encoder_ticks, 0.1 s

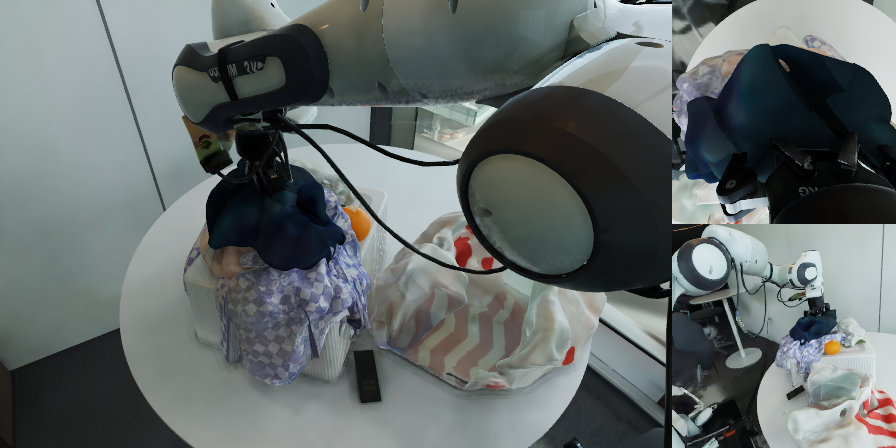R joints 26 36 -10 -77 6 114 102, 688 240 233, 0 0 -100, 100 6 0, 88. Camera 77 340 706, 72 -27 -64, -35 -94 0
2349,2462,1938,1170,2112,3341,3213,88

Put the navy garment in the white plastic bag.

2349,2462,1938,1169,2112,3341,3213,84
